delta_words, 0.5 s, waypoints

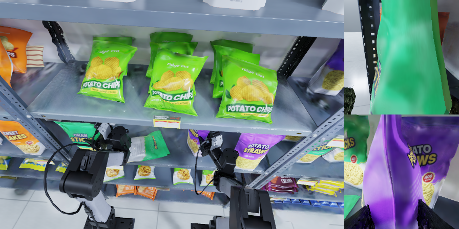R 175 670 451, -40 3 91, 92 -2 40, 39. L -365 664 446, -96 1 28, 28 0 96, 81. Camera 865, 2 75 66, 100 -3 0

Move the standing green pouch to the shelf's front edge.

R tipaway 0 close 39 L left 1 down 3 near 4 tipnear 1 ccw 1 open 13
